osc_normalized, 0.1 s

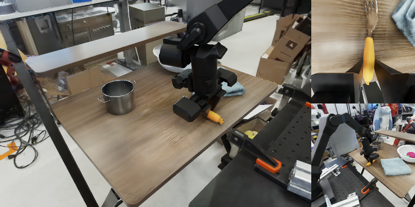R 402 66 17, -1 -22 -98, -1 -98 22, 16. Camera 138 465 380, 63 -52 -58, -65 -76 -3

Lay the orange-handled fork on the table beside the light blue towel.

[-0.001, 0.000, 0.005, 0.000, 0.000, 0.000, 1.00]
